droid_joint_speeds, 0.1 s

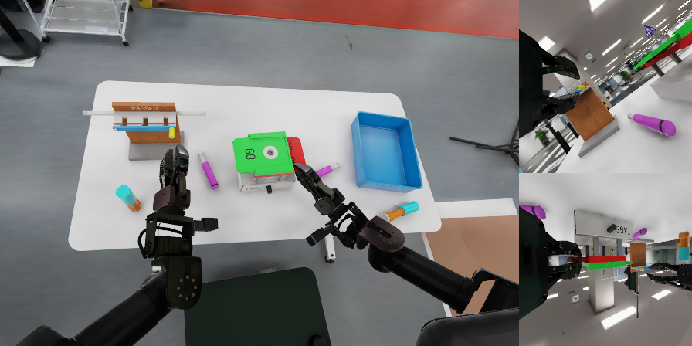R joints -7 -36 48 -84 58 7 -31, 485 -103 116, 86 51 2, -2 0 100, 8. L joints -18 50 -69 -98 -78 56 1, 534 248 190, 100 -9 -1, 5 61 -79, 35. Camera 176 188 850, 37 -21 -91, -16 -97 16

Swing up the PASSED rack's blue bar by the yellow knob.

[0.00, 0.00, 0.00, 0.00, 0.00, 0.00, 0.00, 1.00, -0.09, -0.07, -0.10, 0.18, -0.38, 0.14, -0.32, 0.62]
